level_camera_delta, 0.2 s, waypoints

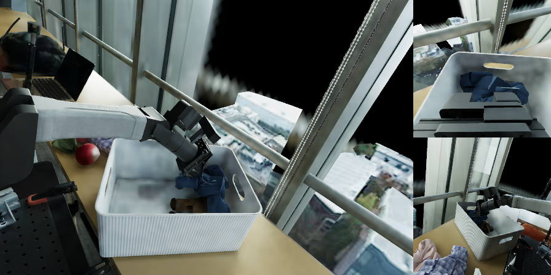R 73 428 522, 74 62 27, 33 2 -94, 10. Camera 537, 12 48 87, 97 -23 0

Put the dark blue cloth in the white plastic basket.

R506531493497504500535
